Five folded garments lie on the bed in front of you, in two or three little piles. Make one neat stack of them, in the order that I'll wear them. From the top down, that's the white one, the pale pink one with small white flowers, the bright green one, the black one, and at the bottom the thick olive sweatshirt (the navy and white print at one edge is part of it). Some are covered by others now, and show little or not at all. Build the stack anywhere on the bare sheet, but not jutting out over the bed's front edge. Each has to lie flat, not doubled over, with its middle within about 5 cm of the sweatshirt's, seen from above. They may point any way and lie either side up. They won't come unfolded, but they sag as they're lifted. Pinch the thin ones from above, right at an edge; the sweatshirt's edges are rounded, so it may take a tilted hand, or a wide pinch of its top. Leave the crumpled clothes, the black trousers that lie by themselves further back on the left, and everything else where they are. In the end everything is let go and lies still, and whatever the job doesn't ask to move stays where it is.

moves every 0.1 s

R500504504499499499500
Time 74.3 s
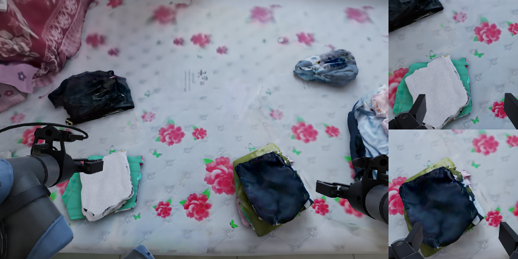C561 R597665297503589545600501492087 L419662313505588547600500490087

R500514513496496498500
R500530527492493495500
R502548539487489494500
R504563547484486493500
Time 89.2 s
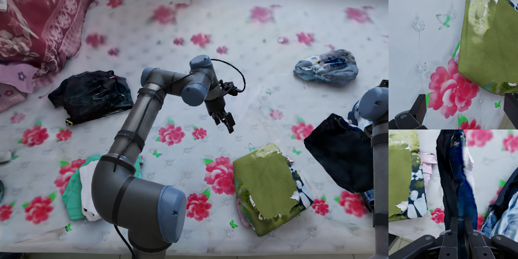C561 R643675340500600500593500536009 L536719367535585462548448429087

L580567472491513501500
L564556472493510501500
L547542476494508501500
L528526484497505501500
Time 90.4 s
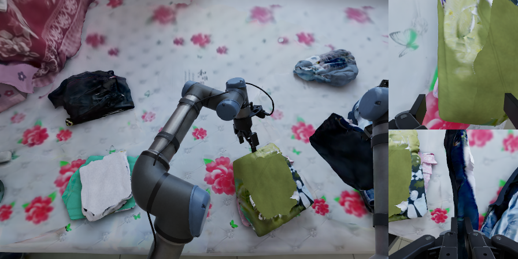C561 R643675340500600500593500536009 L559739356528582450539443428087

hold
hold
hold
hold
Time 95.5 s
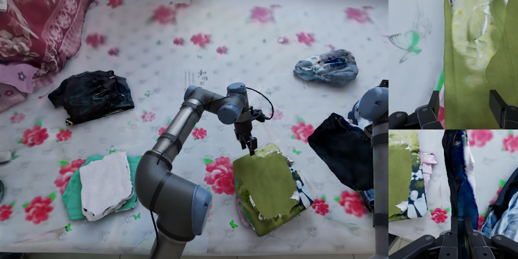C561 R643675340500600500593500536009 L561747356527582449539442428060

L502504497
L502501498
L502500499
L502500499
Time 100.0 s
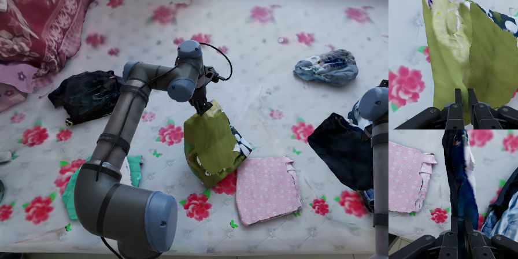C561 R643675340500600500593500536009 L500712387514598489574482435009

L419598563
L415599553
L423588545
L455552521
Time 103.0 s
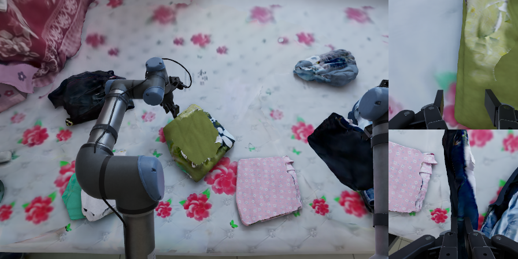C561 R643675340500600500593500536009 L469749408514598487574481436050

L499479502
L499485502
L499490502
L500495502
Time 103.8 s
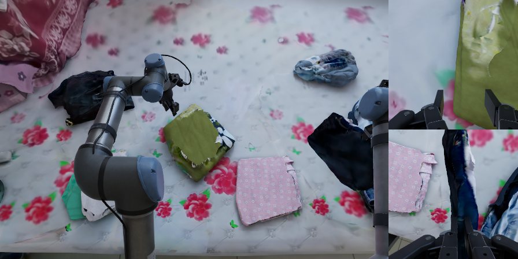C561 R643675340500600500593500536009 L469744408514598488574482435050

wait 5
L495499499500499500500
L480497496500496500500
L458494491500492501500
L436491484501488502500
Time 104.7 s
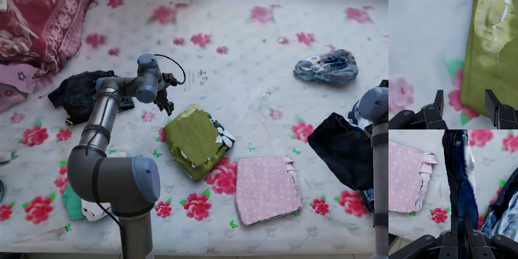C561 R643675340500600500593500536009 L460743407514598489578483440050

L420490475501485503500
L407489464501482503500
L400490452501480503500
L397491439501478504500
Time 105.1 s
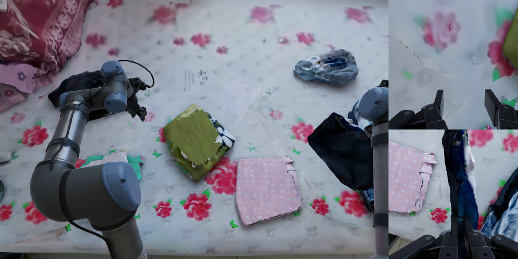C561 R643675340500600500593500536009 L426739394512599494590487459050

L400494427501477504500
L407497417501476505500
L417500409501476504500
L428503405501476505500
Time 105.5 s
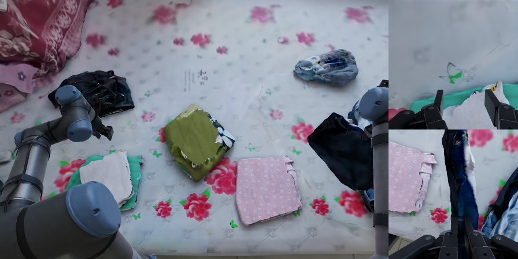C561 R643675340500600500593500536009 L393738364507600498599493487050

L442507404500477504500
L456510407500478504500
L468512414500480503500
L478513425500482503500
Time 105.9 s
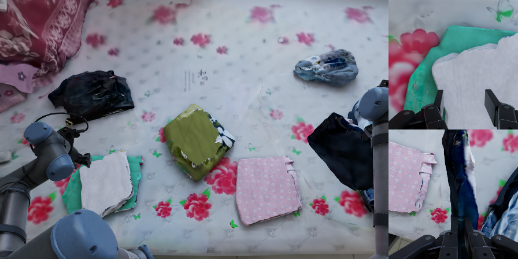C561 R643675340500600500593500536009 L376741332502600500599498514050

L486512438500485503500
L493510454500489502500
L497507472500494501500
L499504488
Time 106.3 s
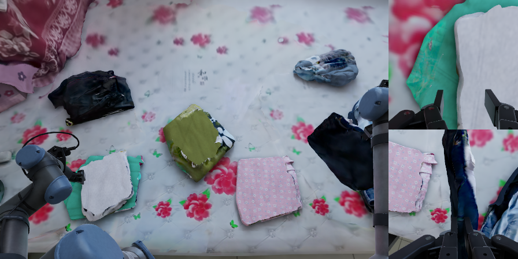C561 R643675340500600500593500536009 L373744317500600500596500527050

L500502496
hold
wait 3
L500506500
L500511500
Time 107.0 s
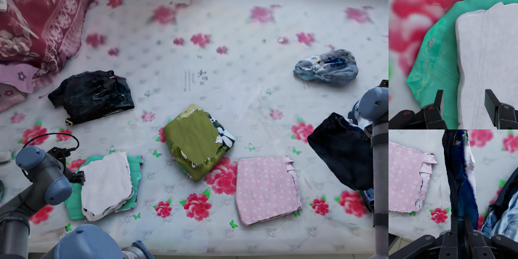C561 R643675340500600500593500536009 L373745316500600500596500527050

L500514500
L501513500
L501511500
L501510500
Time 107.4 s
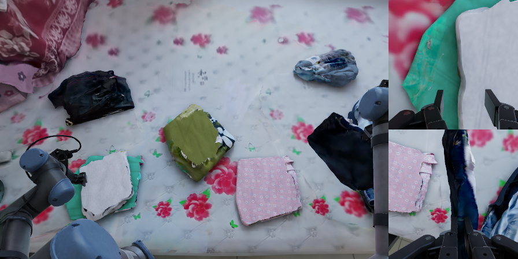C561 R643675340500600500593500536009 L373749316500600500596500527050

L501509500
L500509500
L501506500
L501506500
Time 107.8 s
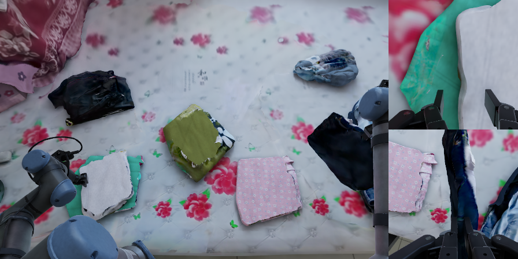C561 R643675340500600500593500536009 L373752316500600500596500527050

L501505500
L500506500
L500505500
L501504500
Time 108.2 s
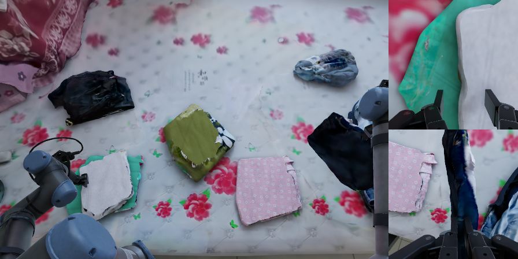C561 R643675340500600500593500536009 L373753316500600500596500527050

L501504500
L501504500
L501505500
L501504500
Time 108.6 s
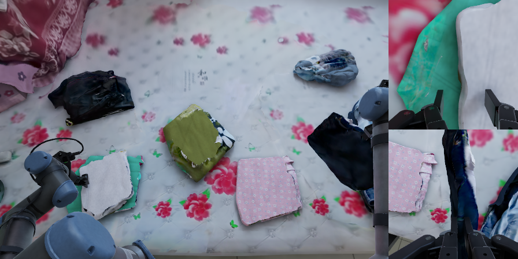C561 R643675340500600500593500536009 L373754316500600500596500527050

L501502500500500500460
L500501500500500500460
L501501500500500500460
L500501500500500500464
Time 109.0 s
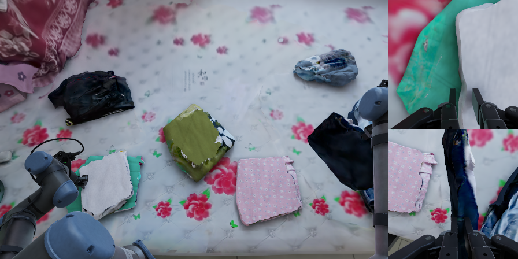C561 R643675340500600500593500536009 L373754316500600500596500527016

L501501499499500500479
L501501499499500499490
L501501499499500499490
L501501500500500499490
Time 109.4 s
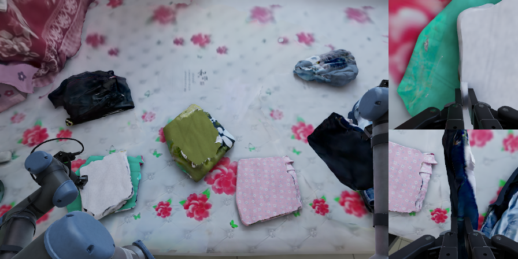C561 R643675340500600500593500536009 L373755316500600500596500527009

hold
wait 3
L501495500
L501490500
L500491500
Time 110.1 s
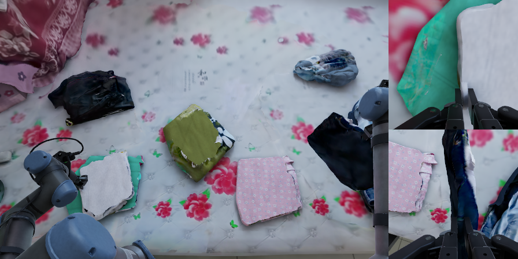C561 R643675340500600500593500536009 L374753316501600500596500527009

L499495501
L499499501
L499499501
L499499501
L499499501
L499499501
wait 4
L496494502
L485479507
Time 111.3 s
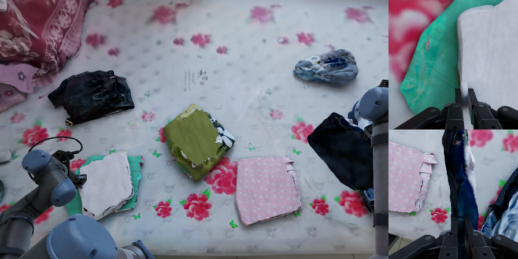C561 R643675340500600500593500536009 L372751317500600500596500527009

L471457512
L459435514
L455418512
L458407506
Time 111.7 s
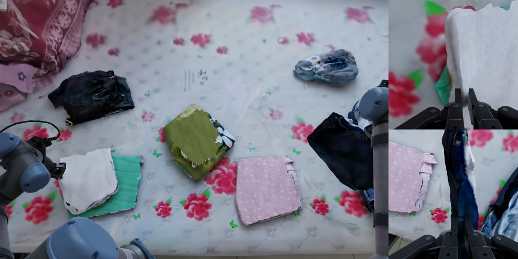C561 R643675340500600500593500536009 L358727322500600500596500527009

L465405500
L473411494
L482428492
L490452493
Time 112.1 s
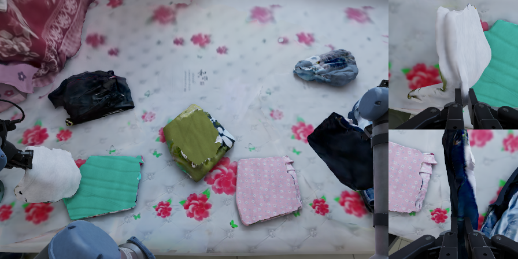C561 R643675340500600500593500536009 L349697320500600500596500527009

L497478496
L500495498
hold
hold
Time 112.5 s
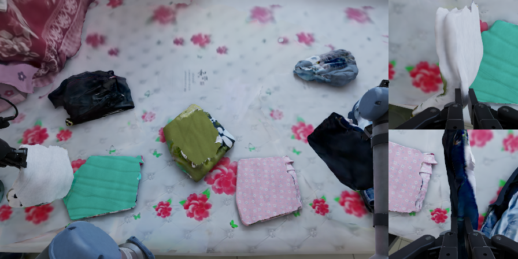C561 R643675340500600500593500536009 L348694320500600500596500527009

hold
hold
hold
hold
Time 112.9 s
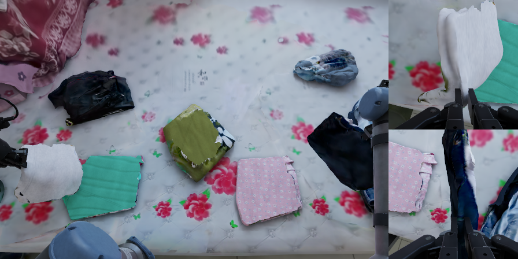C561 R643675340500600500593500536009 L348694320500600500596500527009

hold
hold
hold
hold
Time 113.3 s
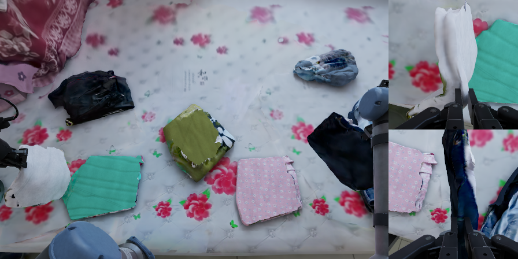C561 R643675340500600500593500536009 L349694320500600500596500527009

hold
hold
hold
hold
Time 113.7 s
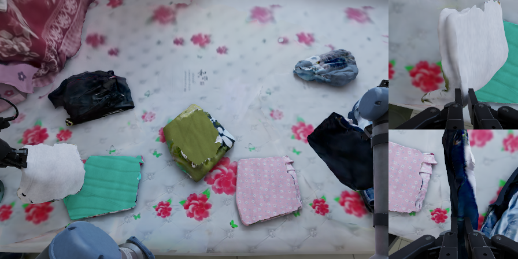C561 R643675340500600500593500536009 L349694320500600500596500527009

hold
hold
hold
hold
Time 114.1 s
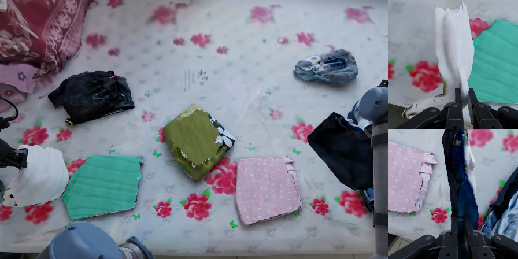C561 R643675340500600500593500536009 L349694320500600500596500527009

hold
hold
hold
hold
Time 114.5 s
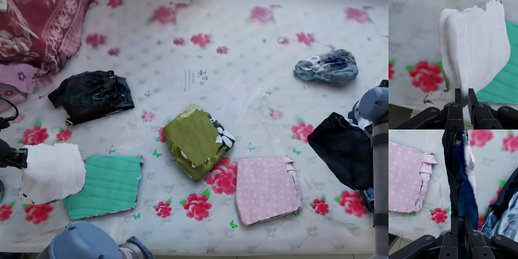C561 R643675340500600500593500536009 L349694320500600500596500527009

hold
hold
hold
hold
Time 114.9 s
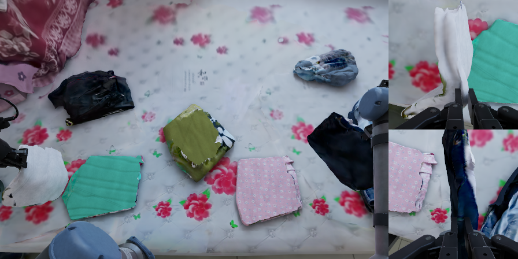C561 R643675340500600500593500536009 L349694320500600500596500527009

hold
hold
hold
hold
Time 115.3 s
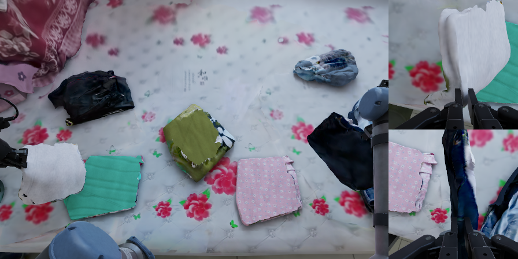C561 R643675340500600500593500536009 L349694320500600500596500527009

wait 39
R493501505500499500491
R475501518500498500491
R447502536500497500491
R417502551501496499491
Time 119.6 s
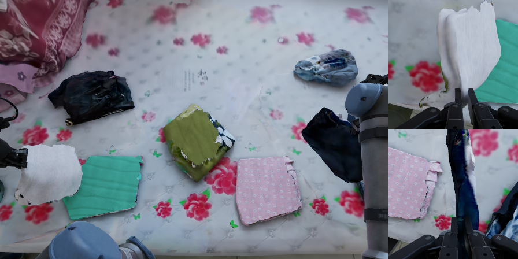C561 R632675348500600500592500539009 L349694320500600500596500527009

R388504558501495499491
R363505558502495500491
R405504537502496500491
R393505530502496501491
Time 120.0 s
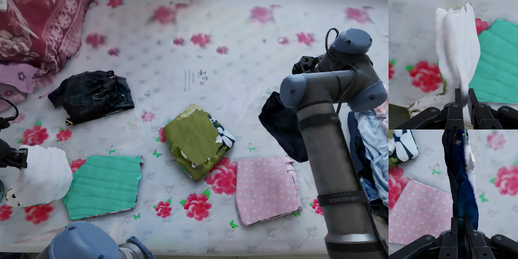C561 R592677366500600502590499544009 L349694320500600500596500527009

R371506524502495500491
R383504521501496501491
R381506508501496501491
R370506497501496501491
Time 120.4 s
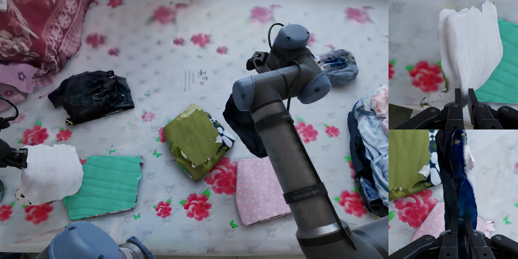C561 R550678373499600504588499548009 L349694320500600500596500527009

R381506496501496501491
R392506487501496501491
R393507479501496501491
R365508468502495502491
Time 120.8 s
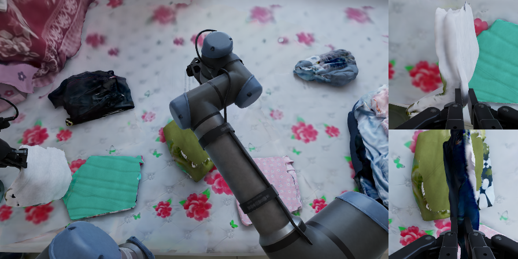C561 R505681368498600505585499553009 L349694320500600500596500527009

R400506470501497501491
R438504478
R473502490
R493501497
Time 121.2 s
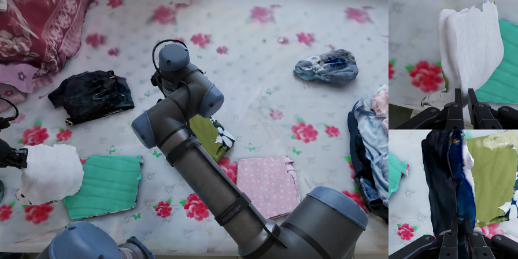C561 R483682361497600506584500555009 L349694320500600500596500527009

hold
hold
hold
hold
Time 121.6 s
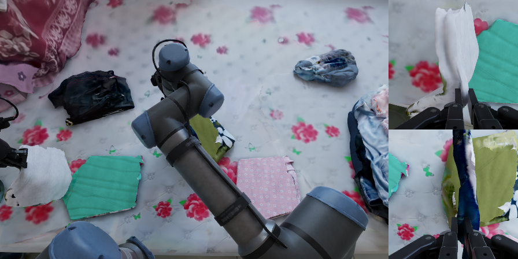C561 R483682361497600506584500555009 L349694320500600500596500527009

hold
hold
hold
hold
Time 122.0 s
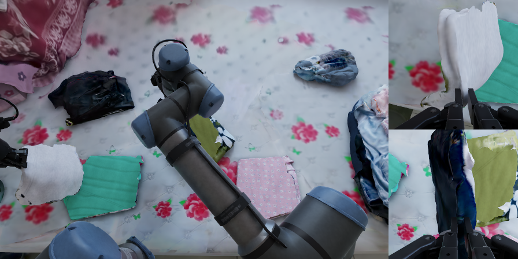C561 R483682361497600506584499555009 L349694320500600500596500527009

hold
hold
hold
hold
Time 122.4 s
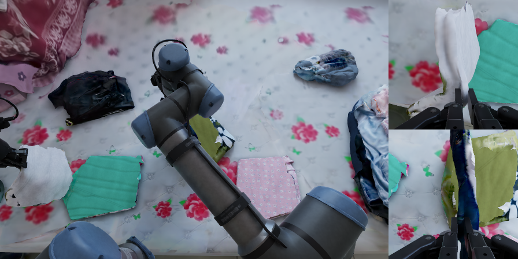C561 R483682361497600506584499555009 L349694320500600500596500527009

hold
hold
hold
hold
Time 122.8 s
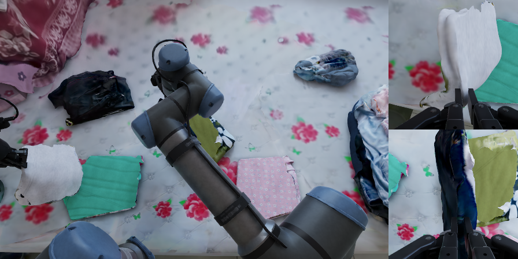C561 R483682361497600506584499555009 L349694320500600500596500527009

hold
R509516513
R534557544498500499491
R570608577497500498491
